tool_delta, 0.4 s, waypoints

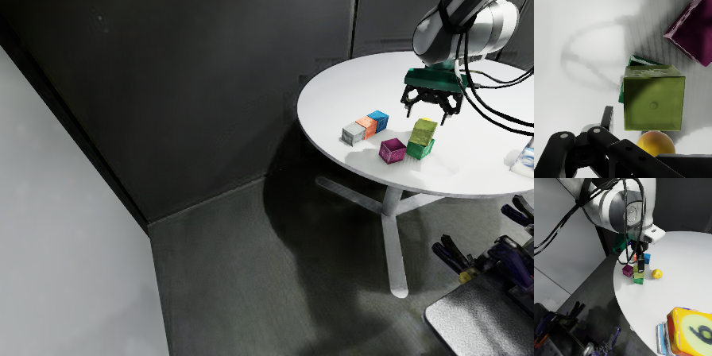R 415 497 692, 2 100 -3, -78 3 62, 88. Camera 614, -8 70 71, 99 11 0

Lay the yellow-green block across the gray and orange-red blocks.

R507492498496499493500
